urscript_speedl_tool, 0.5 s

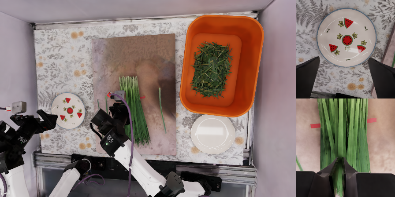R -217 777 -126, -2 91 42, 100 0 5, 7. L -577 699 -148, -11 83 54, 98 0 20, 87. Camera 872, -15 99 -8, 99 15 0

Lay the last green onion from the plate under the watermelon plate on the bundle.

speedl(in_tool([-0.009, 0.001, 0.019, -0.03, -0.04, -0.01]), a=5) # right
rq_move(237) # right
speedl(in_tool([0.000, 0.000, 0.000, 0.00, 0.00, 0.00]), a=5) # left
rq_move(0) # left
